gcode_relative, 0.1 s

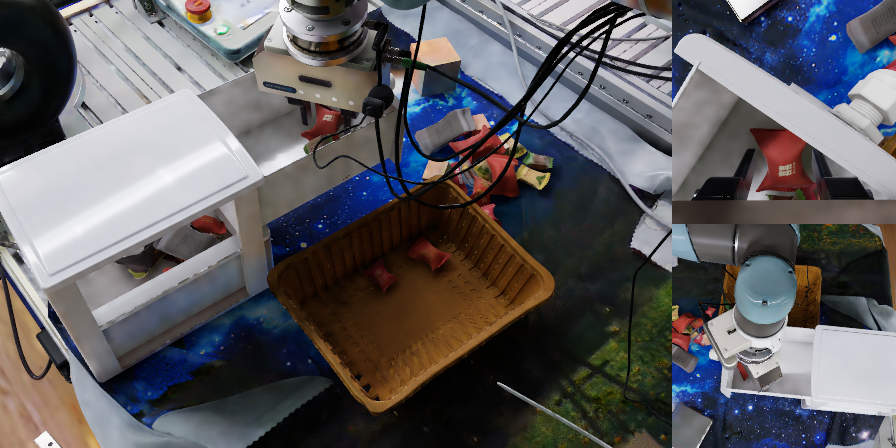R 597 9 127, 6 -12 -99, -87 -50 1, 47. Camera 123 411 724, 46 -40 -79, -65 -76 1

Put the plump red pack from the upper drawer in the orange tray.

G91 G1 X-0.2 Y-0.1 Z0.4 A0.0 B0.0 C0.0 S39.6
